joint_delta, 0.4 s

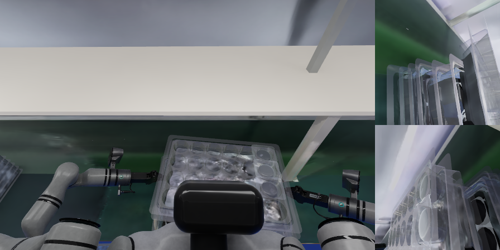R joints -16 87 -59 -78 -70 -99 168, 242 -307 182, 48 75 -46, -8 -48 -87, 0. L joints -3 -80 98 91 62 69 -176, 293 133 176, 23 -87 -45, -9 -47 88, 0. Camera -51 31 838, 69 1 -72, 1 -100 -1

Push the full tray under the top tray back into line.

R495517496467506505515500 L534507484513477526521500
